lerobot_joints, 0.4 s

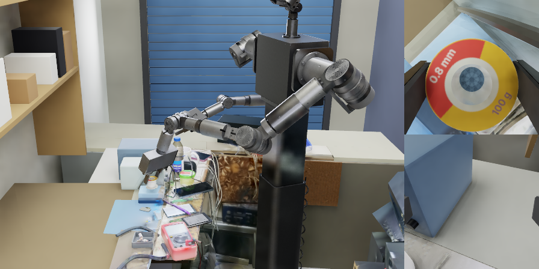R joints 61 -72 -77 -120 27 24 -8, 369 -418 153, 93 1 -37, 2 -100 2, 80. L joints -133 -110 153 -50 -32 63 5, 576 -77 77, 19 -38 -90, -90 -43 -1, 50. Camera 990 1676 927, -32 -88 -34, -94 34 0
{"right_j1.pos": 60.6, "right_j2.pos": -72.1, "right_j3.pos": -76.9, "right_j4.pos": -119.5, "right_j5.pos": 27.5, "right_j6.pos": 24.3, "right_j7.pos": -7.5, "right_grip.pos": 100, "left_j1.pos": -132.9, "left_j2.pos": -110.1, "left_j3.pos": 153.3, "left_j4.pos": -50.2, "left_j5.pos": -31.5, "left_j6.pos": 63.0, "left_j7.pos": 5.0, "left_grip.pos": 62}

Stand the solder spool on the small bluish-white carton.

{"right_j1.pos": 60.8, "right_j2.pos": -72.2, "right_j3.pos": -76.8, "right_j4.pos": -119.7, "right_j5.pos": 27.5, "right_j6.pos": 24.7, "right_j7.pos": -7.5, "right_grip.pos": 100, "left_j1.pos": -131.3, "left_j2.pos": -111.5, "left_j3.pos": 150.7, "left_j4.pos": -48.0, "left_j5.pos": -29.0, "left_j6.pos": 62.2, "left_j7.pos": 7.3, "left_grip.pos": 59}
